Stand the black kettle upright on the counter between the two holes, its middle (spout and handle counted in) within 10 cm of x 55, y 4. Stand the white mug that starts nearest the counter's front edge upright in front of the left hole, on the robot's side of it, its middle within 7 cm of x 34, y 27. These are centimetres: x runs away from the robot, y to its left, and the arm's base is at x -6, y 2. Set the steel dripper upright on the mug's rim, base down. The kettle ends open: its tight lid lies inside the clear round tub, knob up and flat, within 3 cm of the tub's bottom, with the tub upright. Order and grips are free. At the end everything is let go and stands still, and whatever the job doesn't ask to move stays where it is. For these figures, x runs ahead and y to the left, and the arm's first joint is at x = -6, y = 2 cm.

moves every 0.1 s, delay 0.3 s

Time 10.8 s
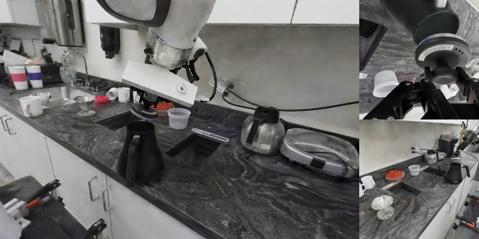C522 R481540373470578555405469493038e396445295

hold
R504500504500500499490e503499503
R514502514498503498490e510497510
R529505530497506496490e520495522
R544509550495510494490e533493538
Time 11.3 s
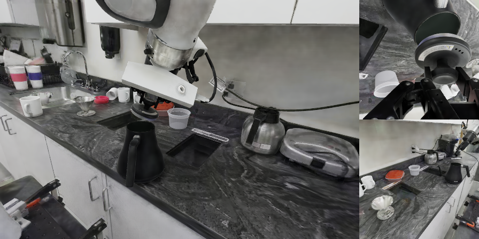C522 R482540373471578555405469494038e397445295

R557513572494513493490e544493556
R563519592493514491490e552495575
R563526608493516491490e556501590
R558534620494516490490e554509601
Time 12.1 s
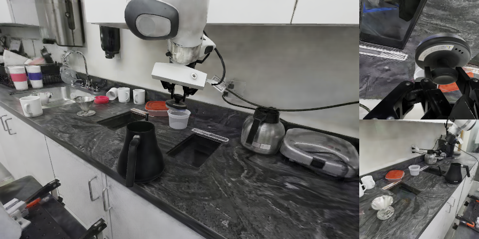C522 R504545409499585553402488517038e411443316

R509541605502514492490e518535586
R501543595502512494490e513537580
R500540576502510495490e509535567
R503532552502508497490e508528549
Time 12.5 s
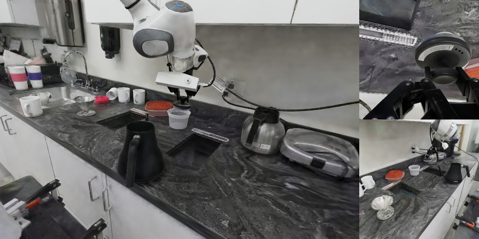C522 R509553435512584552405496529038e419448336

R508521529502506499490e507520530
R510511515502504501490
R510505507502503502490
R508503505502502502490
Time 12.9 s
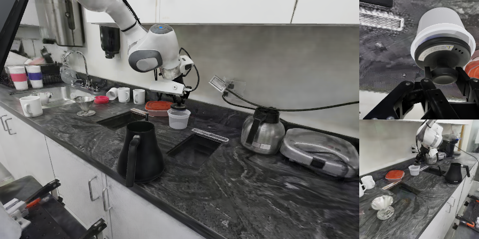C522 R506563456522583552407502537038e420455353

R507505503
R506506503
R505507503
R503507504
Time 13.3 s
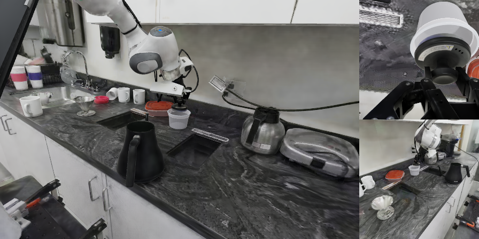C522 R507563458524582552408502539038e420457356

R500505504
R499503503
R498500501
R498498500
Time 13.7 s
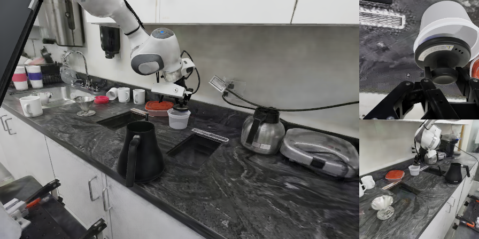C522 R509565458524582552409500541038e421458357

R498498499
R498498499
R498499498
R498499498
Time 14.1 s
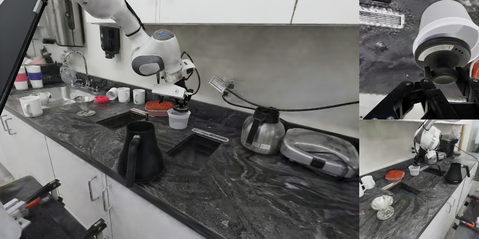C522 R509565459523582552409500541038e422459358

R499498498
R499498498
R499498498
R499498498
R498499498
R498499498
R499500498
R499501498
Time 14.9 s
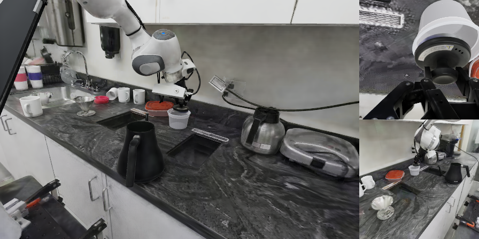C522 R509565459523582553408500540038e422459357

R499501498
R499501498
R497502504
R496503510
R495509515
R495516519
R498529517
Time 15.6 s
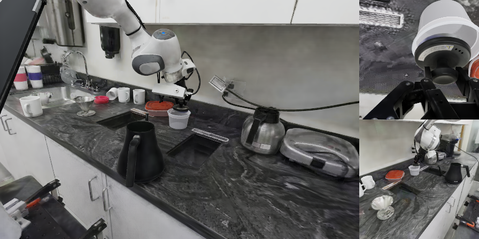C522 R508565459523582553408500540038e422459357

R502538515
R508535512
R513533511498502497490
R514528511497502497490
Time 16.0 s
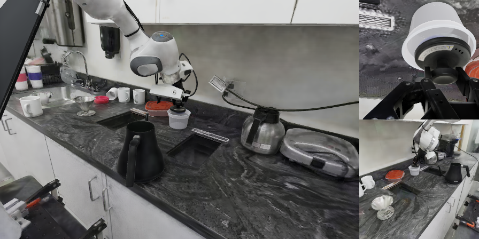C522 R505568461520582553408498539038e422459359

R514522512497502497490
R513519512496502498490
R512518511495502499490
R511517510494502500490
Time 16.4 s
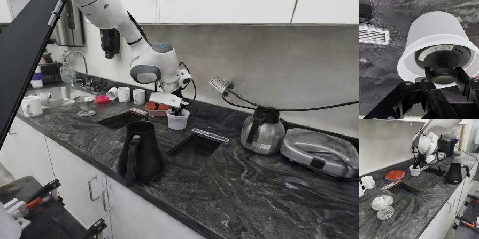C522 R504577462519584551408497538038e424463362

R509515510495502500490
R508514511495502500490
R508514511494502500490
R508515510494502500490
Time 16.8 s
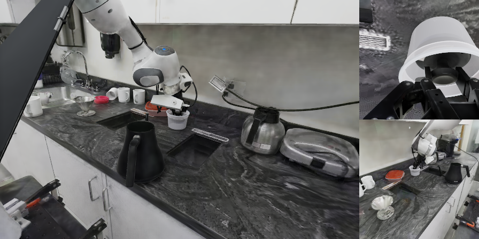C522 R505581462518586548408498538038e424465365

R508514510495502500490
R508511510496502499490
R508509509497502499490
R508507509498502498490
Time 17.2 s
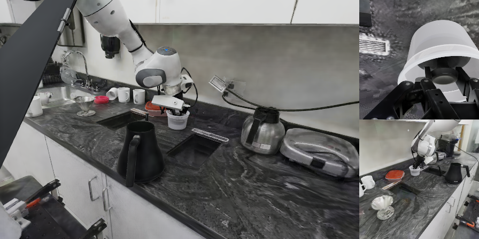C522 R505583462517588544408498538038e424467367

R507506509498502498490
R507505508498502498490
R506505508
R504505506
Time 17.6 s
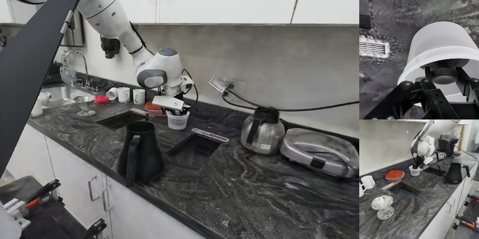C522 R506584463516589543408498539038e424468369

R502503503
hold
hold
R500499498
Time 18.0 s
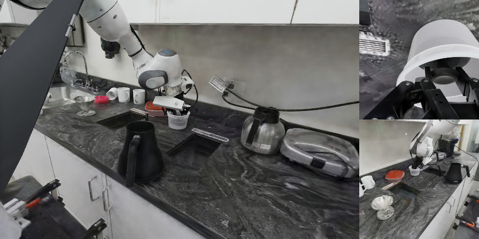C522 R507586465518589541408500540038e423470371

R499499498
R499499498
R499499498
R499499498
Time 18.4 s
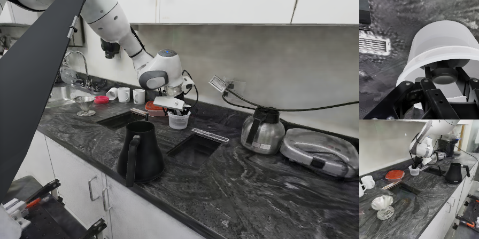C522 R508586465519589541409500540038e423471371

R499499498
R499499498
R499499498
R499499498500499500514
R499499498500499500506
R499499498500499500506
R499500498
R498500498
R498500499
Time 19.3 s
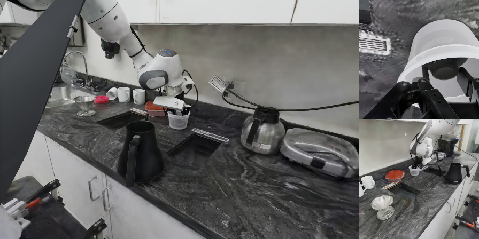C522 R508586465519589541409500540043e424471371

R498500499
R498500499
R498500499
hold
R498493500
R499486500
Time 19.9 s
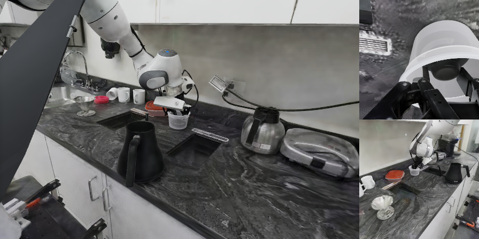C522 R508586465519589541408501540043e424471371

R498473498503500500500
R498462496505501499500
R497461491509501497505
R497464488512500495505
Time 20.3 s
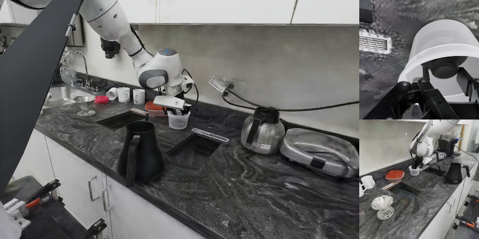C522 R507584465518589542408501539043e423469370

R498474488512501495500
R499484488510501495500
R501492491507502496500
R502497494504502497500
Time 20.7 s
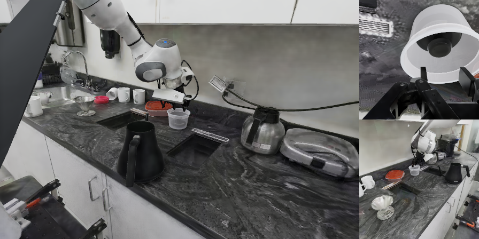C522 R507574464520585549408499538048e423464364

R503500497502503498500
R503501498501503498500
R504502499501503498500
R504502499501503498500
